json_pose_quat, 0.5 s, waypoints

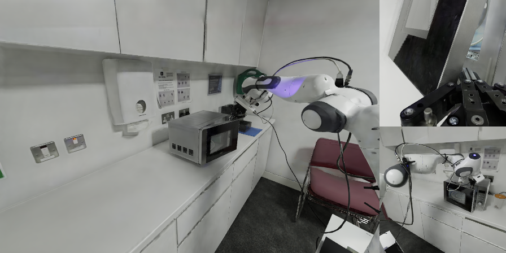R 783 -222 250, 52 21 -83, 77 31 56, 0. Camera 144 662 548, 74 -59 -32, -62 -78 0
{"arm": {"position": [0.783, -0.222, 0.250], "rotation": [0.162, 0.535, 0.793, 0.242], "gripper": 0.000}}

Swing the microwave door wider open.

{"arm": {"position": [0.702, -0.182, 0.248], "rotation": [0.151, 0.467, 0.829, 0.268]}}
